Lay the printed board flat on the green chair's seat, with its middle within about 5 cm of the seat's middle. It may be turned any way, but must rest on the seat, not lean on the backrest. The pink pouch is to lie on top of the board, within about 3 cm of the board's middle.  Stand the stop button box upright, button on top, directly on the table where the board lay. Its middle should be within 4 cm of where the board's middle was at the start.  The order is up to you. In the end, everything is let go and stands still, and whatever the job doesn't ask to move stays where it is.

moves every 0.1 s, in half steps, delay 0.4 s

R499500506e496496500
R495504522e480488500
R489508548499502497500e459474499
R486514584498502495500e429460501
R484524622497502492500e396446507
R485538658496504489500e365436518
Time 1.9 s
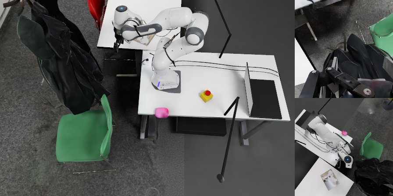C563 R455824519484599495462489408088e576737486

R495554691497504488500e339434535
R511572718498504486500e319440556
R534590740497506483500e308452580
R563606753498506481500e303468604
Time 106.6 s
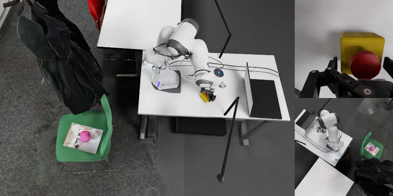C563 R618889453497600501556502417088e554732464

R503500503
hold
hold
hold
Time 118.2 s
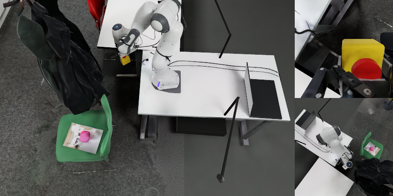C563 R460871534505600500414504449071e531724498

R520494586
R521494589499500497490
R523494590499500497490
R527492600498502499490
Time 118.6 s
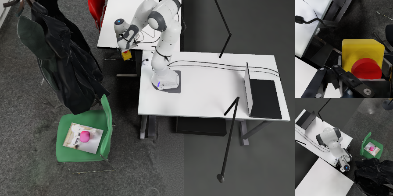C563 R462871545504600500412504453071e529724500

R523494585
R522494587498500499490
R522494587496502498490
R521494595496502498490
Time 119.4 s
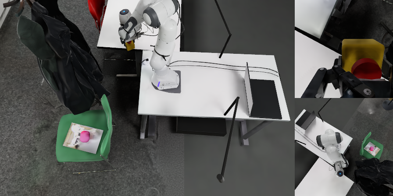C563 R469870569503600502409504459071e525725506

R520494577494502499490
R521496580494502499490
R521496580492502499490
R521494589491502500490
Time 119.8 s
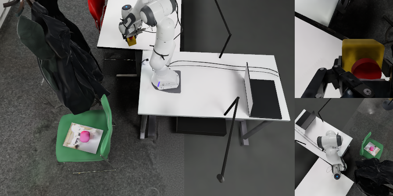C563 R472869581502600503407503463071e521726509

R517494574491502500490
R517496578491502500490
R518500581493502501490
R519502590493502501490
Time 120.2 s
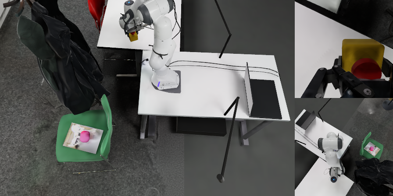C563 R476869593502600503406503467071e517728514

R515502573493500501490
R516512575491500500490
R514522575490500502490
R517530584492502503490
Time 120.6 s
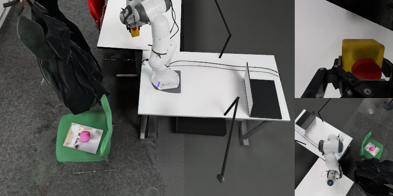C563 R479869604502600504404503471071e513730518

R511528569492500503490
R507548558490498502490
R499564546489496504490
R497578540491496505490
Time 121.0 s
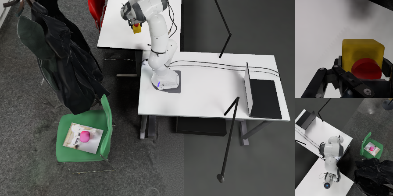C563 R483870616502600504403503475071e509734524

R496568533491496505490
R494566528493494506490
R491558524495494506490
R488552521497494507490
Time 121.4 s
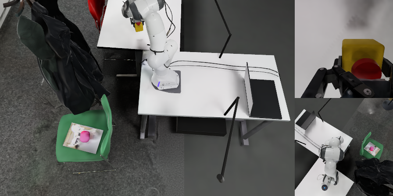C563 R487876624503600503403503477071e504739532

R487546518497494507490
R487538514497494507490
R485532513497494507490
R484528510497494507490
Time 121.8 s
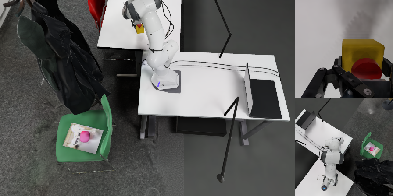C563 R489886627503600501403504478071e501745538

R485524509499494508490
R485524509499494508490
R488524508497494507490
R486520507497494507490
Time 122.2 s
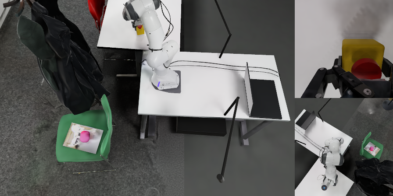C563 R489891629504600501403504477071e499748542

R486516507497494507490
R485510504497496507490
R486508502497496507490
R486508502497496507490
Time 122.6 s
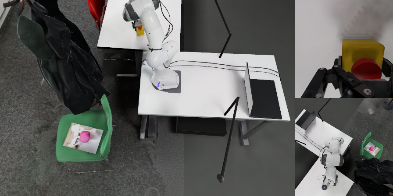C563 R490894629504600501403504477071e499750543

R486508502497496507490
R487508500497496507490
R492508499498496505490
R495508496
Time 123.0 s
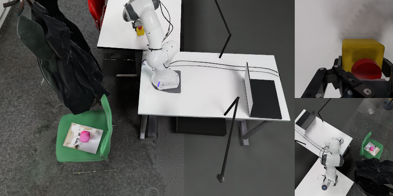C563 R489894630504600501403504477071e499751544

R498506495
R498506495
R499506493
R499506493498500499517
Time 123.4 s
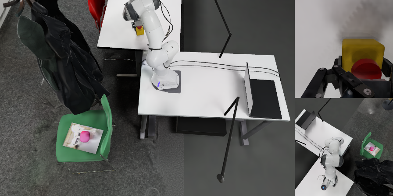C563 R488894631500600501403500476071e499751544

R499506493498500499517
R499506493498500499517
R500504496498500499511
hold
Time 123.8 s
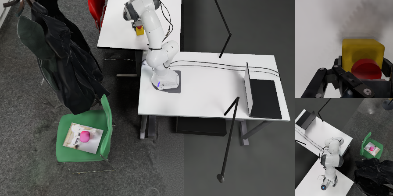C563 R488894631500600501403500475071e499751545

R502492505
R502490505
R504492502
R504492500
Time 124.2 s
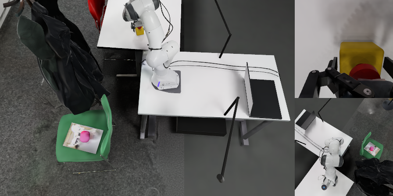C563 R487896629500600500403500475088e499752545

R505494498
R503494497
R502494496
R500456496
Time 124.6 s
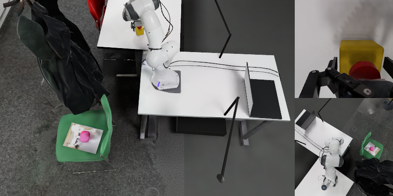C563 R487896630500600500403500475088e499752545

R498418495
R498384495
R499362493
R500358489
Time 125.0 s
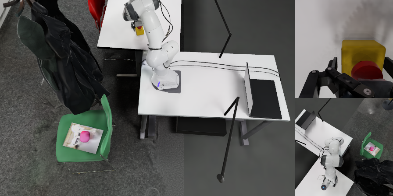C563 R488896631500600500403500475088e499751545

R503362484
R505406480
R505448480
R506484481501502494500
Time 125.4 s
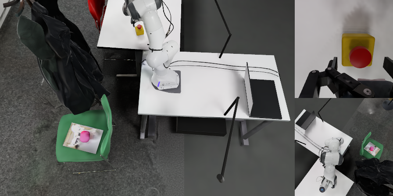C563 R487881632499600500403499474088e502745540

R507504484501502494500
R506510487501502494500
R504508491501502494500
R502504495502502495500
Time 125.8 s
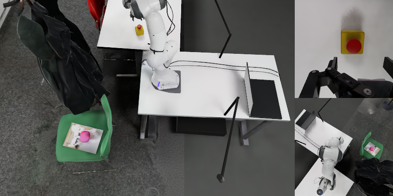C563 R487865632497600500403497474088e507739533

hold
hold
R500498504
R502498505
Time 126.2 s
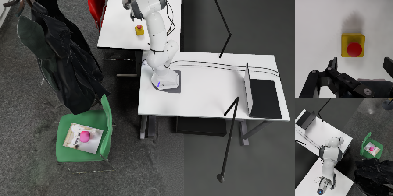C563 R488866630499600499403499474088e508738532

R501498503
hold
hold
hold
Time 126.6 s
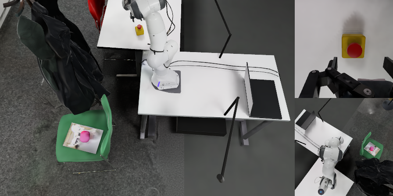C563 R488867630501600499403500475088e507738532

hold
hold
hold
hold
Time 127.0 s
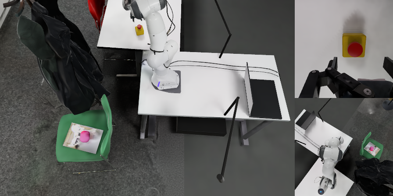C563 R488866630500600500403500475088e507738532

hold
hold
hold
hold
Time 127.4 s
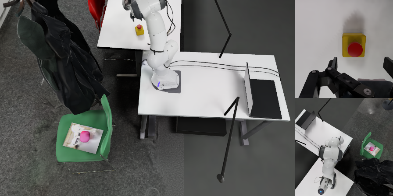C563 R488866630500600500403500475088e507738532

hold
hold
hold
hold
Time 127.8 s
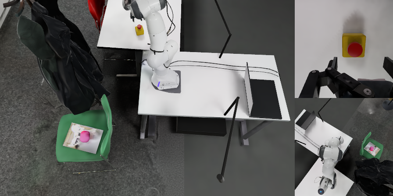C563 R488866630500600500403500475088e507738532

hold
hold
hold
hold
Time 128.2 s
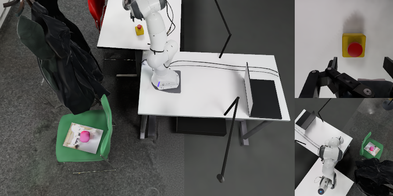C563 R488866630500600500403500475088e507738532

done
